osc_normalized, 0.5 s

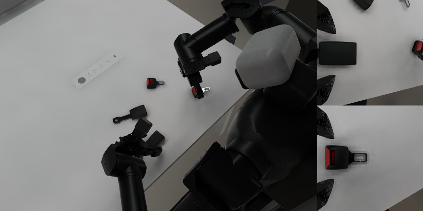R 406 -205 28, -11 -21 -97, -90 45 0, 77. L 363 122 28, 3 -67 -74, -100 -5 0, 78. Camera -40 489 1216, 37 -37 -85, -70 -71 0

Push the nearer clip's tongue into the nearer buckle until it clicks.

[0.001, -0.008, -0.045, -0.003, 0.008, -0.008, 0.19, 0.001, -0.026, -0.041, 0.001, -0.008, -0.006, 0.19]
